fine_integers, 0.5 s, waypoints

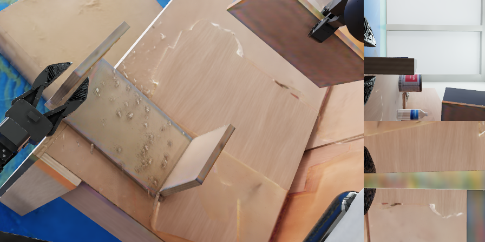R 603 -246 388, 18 -29 -94, 94 -24 26, 14. L 458 131 117, 90 -40 15, -40 -92 -1, 38. Camera 73 245 855, 41 -41 -82, 15 -85 50
60341,-24619,38806,22302,16736,-406,1428,45839,13123,11684,18231,-3911,21324,3801

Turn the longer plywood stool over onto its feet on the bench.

60336,-24612,38809,22299,16733,-392,0,45754,12843,11689,18226,-3969,21352,0
